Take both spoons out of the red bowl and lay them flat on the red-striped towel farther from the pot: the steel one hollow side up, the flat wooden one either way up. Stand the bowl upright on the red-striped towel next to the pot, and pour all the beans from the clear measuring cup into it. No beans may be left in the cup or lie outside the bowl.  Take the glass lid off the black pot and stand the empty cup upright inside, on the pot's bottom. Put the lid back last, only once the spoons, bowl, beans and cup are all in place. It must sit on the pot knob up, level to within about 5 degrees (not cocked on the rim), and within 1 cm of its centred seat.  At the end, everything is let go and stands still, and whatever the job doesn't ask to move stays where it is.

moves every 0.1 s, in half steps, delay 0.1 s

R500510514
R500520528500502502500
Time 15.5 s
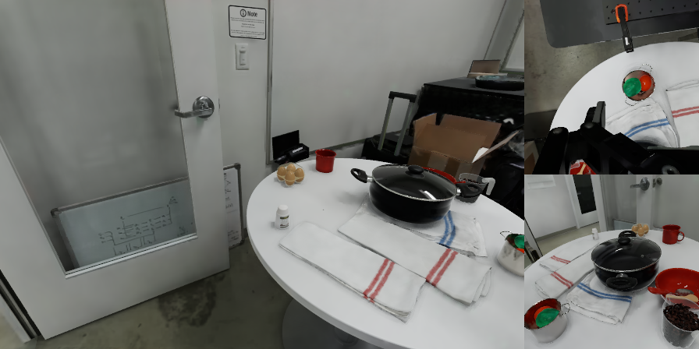C527 R672524357514599492412509454084e711432254

R500536553501504504500
R503550572499506504500
R506554582499506504500
R508556590496506503491
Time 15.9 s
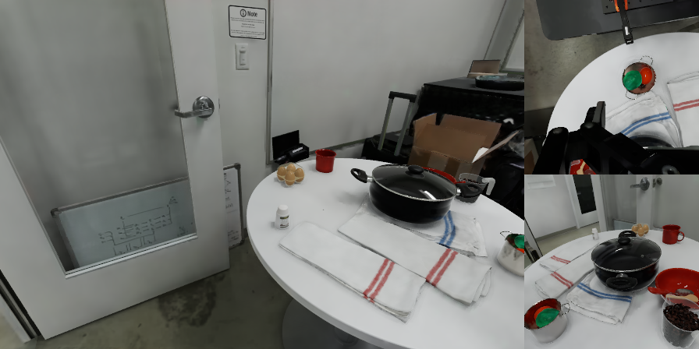C527 R672529362511599493410507456084e709429260

R508554596496506503491
R507554598498506502492
R507554600499506504493
R507556598497506505493
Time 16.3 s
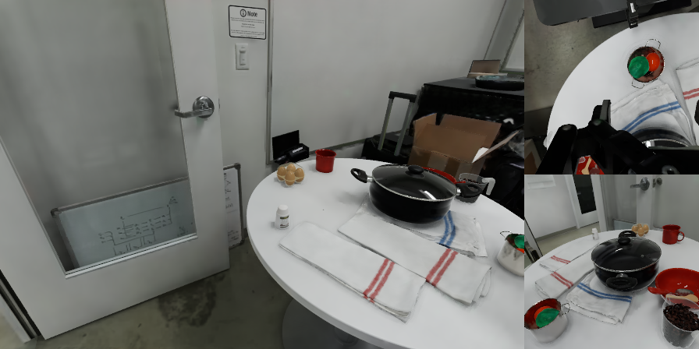C527 R672537374508599492409505460074e703425274

R504556596497508507493
R502556597497508507493
R503558599497508509492
R502558597497506509493
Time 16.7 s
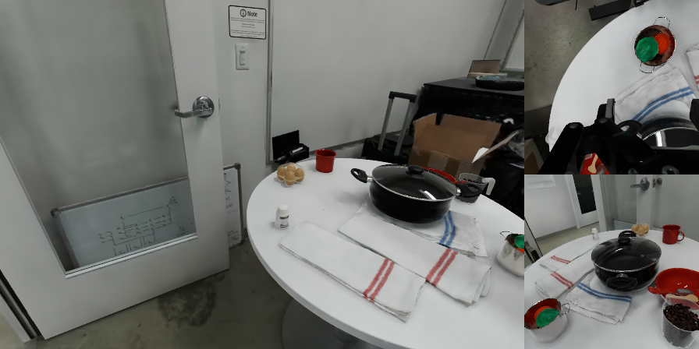C527 R673545386505599491407502464064e697423289

R503560599497506509493
R505562598499506506493
R505562598499506506494
R504562596499508506494
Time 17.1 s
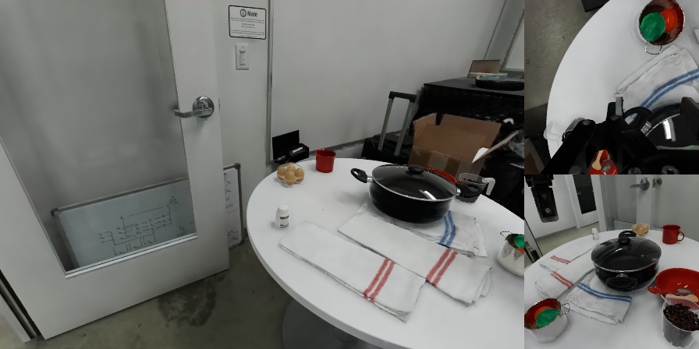C527 R673553397501600491405498468053e691424304

R504564596499508506493
R504564596499506506493
R506566596499506508490
R506566596499506508493
